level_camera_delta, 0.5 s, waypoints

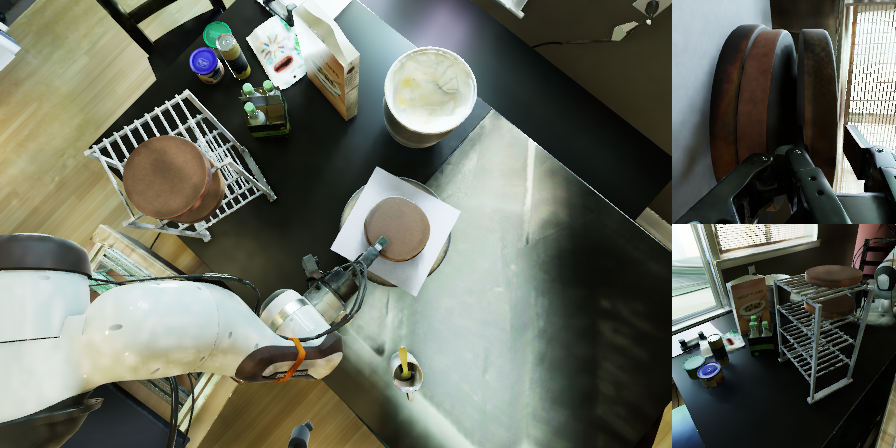R 78 778 39, 69 18 70, 13 -98 13, 34. Camera 968, -4 99 11, 100 4 0

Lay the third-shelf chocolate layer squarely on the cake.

R500503500474499525511
